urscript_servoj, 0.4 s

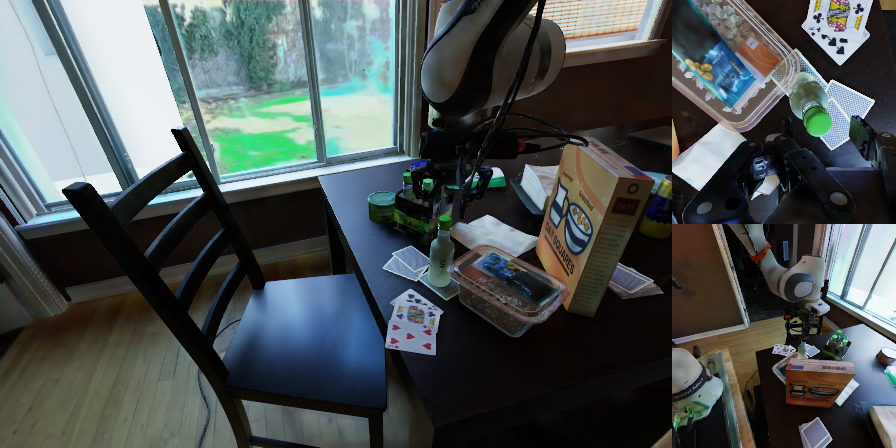R joints -5 10 4 -137 -2 147 38, 502 -11 176, -1 0 -100, 59 80 -1, 53. Camera 95 396 514, 78 -33 -53, -44 -89 -8
servoj([-0.0936, 0.1807, 0.0677, -2.3866, -0.0375, 2.5683, 0.6555])
rq_move(100)

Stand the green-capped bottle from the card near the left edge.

servoj([-0.0923, 0.2117, 0.0646, -2.3945, -0.0447, 2.6089, 0.6612])
rq_move(97)
